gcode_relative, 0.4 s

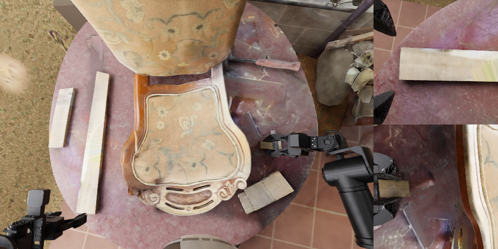R 368 -278 25, 5 60 -80, 100 -7 0, 29. L 102 482 101, 8 0 -100, -3 -100 -1, 92. Camera 302 5 890, 18 6 -98, 1 -100 -6

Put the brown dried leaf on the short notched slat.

T1 G91 G1 X-31.0 Y11.4 Z42.8 A0.2 B0.2 C-8.7 S0.0
